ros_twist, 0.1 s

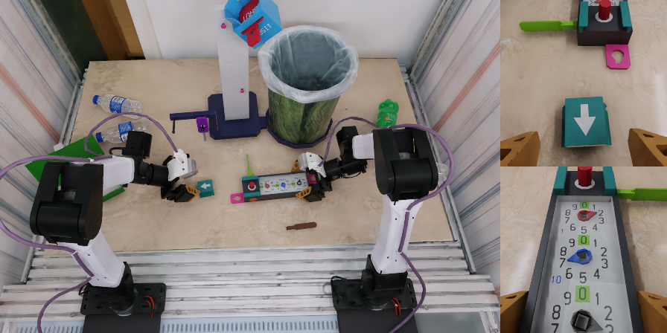R 308 -144 23, -8 85 -52, 100 9 0, 68. L 301 145 55, 13 -78 -61, -99 -15 -2, 55. Camera -168 -5 967, 49 0 -87, -2 -100 -1

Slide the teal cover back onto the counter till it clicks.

right_twist: {linear: {x: 0.000, y: 0.000, z: 0.000}, angular: {x: 0.00, y: 0.00, z: 0.00}}
right_gripper: {position: 0.027}
left_twist: {linear: {x: 0.001, y: -0.019, z: -0.032}, angular: {x: 0.00, y: 0.00, z: 0.00}}
left_gripper: {position: 0.056}
